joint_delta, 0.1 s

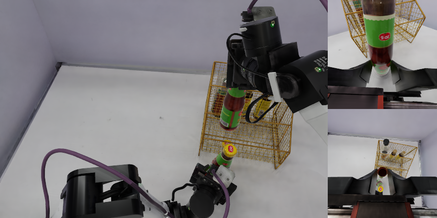R joints 35 90 112 -58 27 16, 356 -135 364, 85 5 -52, 8 -100 3, 31. L joints -75 122 51 63 -48 0, 251 -121 65, 90 -43 -9, -44 -89 -10, 54. Camera -107 -1 777, 64 7 -77, 10 -100 0

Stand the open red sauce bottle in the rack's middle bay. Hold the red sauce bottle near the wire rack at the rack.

R502495501515507501469 L471539574525456498459
